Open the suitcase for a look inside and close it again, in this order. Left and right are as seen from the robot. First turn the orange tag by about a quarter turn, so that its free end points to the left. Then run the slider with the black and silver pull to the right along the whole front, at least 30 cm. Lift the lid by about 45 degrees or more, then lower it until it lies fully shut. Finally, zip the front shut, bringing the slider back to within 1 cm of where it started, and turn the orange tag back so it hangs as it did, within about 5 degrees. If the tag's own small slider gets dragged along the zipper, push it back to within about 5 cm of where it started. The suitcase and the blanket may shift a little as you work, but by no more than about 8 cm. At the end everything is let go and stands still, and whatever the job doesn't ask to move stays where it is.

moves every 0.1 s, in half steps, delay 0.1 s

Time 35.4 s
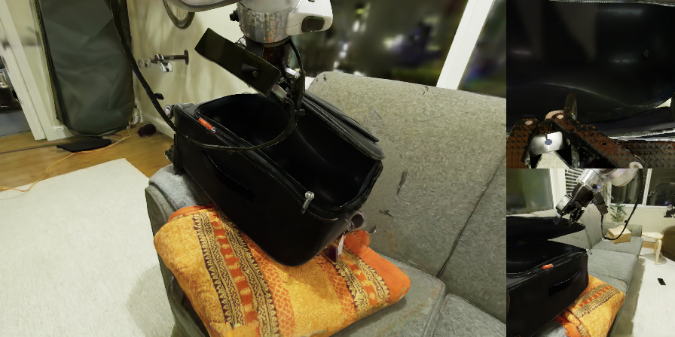C528 R511526387508576564424463553089e434429270

R559390531
R557404531
R555416532
R548436530
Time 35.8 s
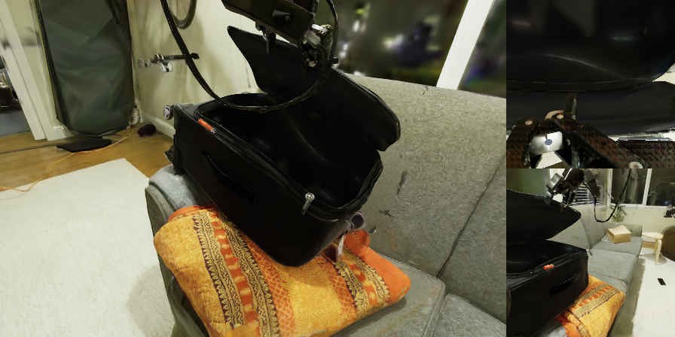C528 R519512391508576564423464553089e433428272

R543454528
R529474518
R516488509
R507498502
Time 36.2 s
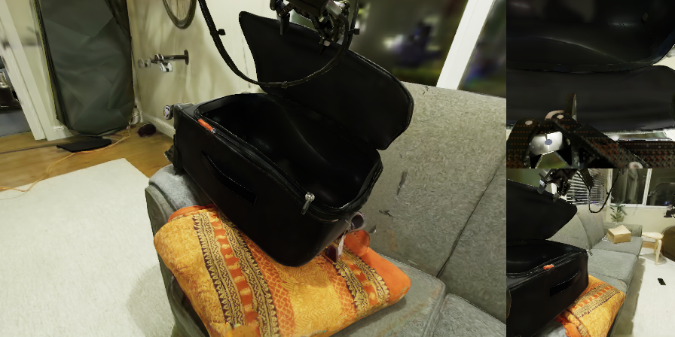C528 R525505395508576565423464552089e435431274

hold
hold
R498498494
R498496494
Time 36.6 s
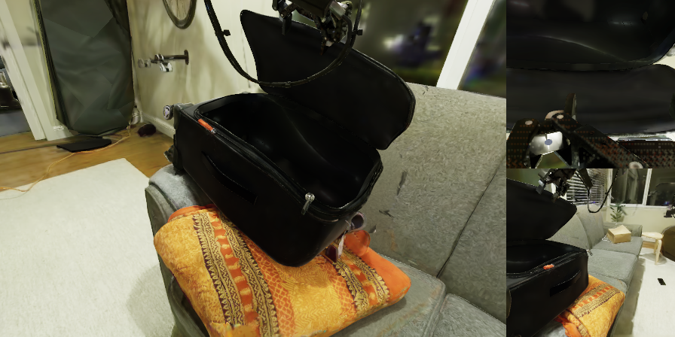C528 R525505396507576564423464552089e436432275

R499496496
hold
hold
hold
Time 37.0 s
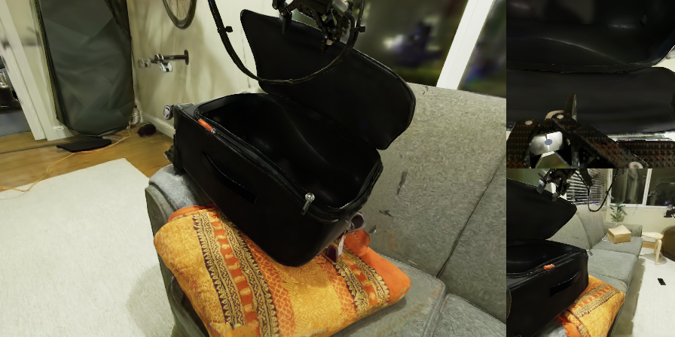C528 R525505395506577564422464552089e436432275

hold
R487512492
R475524483
R457544472
R440560461
R445552462
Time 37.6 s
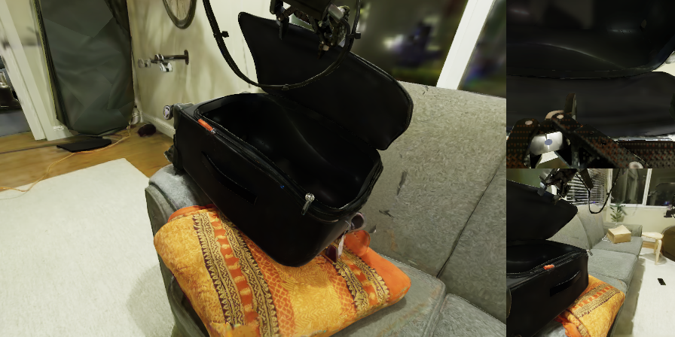C528 R522509394505577563423463552089e436431274

R441556457
R440560455
R443558456500502494500
R442568459500502494500
